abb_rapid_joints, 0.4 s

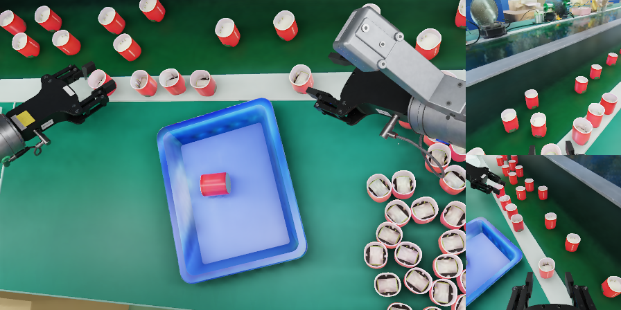R joints 32 71 -66 -104 52 1 22, 411 -130 87, 43 75 -51, 87 -49 0, 44. L joints -70 68 128 -97 -69 -30 1, 434 220 40, 70 -58 -42, -64 -77 0, 43. Camera 158 -199 707, 23 27 -93, 9 -96 -26
T_ROB_R: MoveAbsJ [32.4,70.9,-66.4,-104.1,51.8,1.3,21.5], vmax, fine, tool0;
T_ROB_R: g_MoveTo 43.5;
T_ROB_L: MoveAbsJ [-70.4,68.5,128.4,-97.2,-68.6,-29.8,1.4], vmax, fine, tool0;
T_ROB_L: g_MoveTo 43.3;

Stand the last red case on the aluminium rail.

T_ROB_R: g_MoveTo 43.8;
T_ROB_L: MoveAbsJ [-71.4,70.4,128.4,-98.9,-68.0,-28.7,0.9], vmax, fine, tool0;
T_ROB_L: g_MoveTo 44.0;
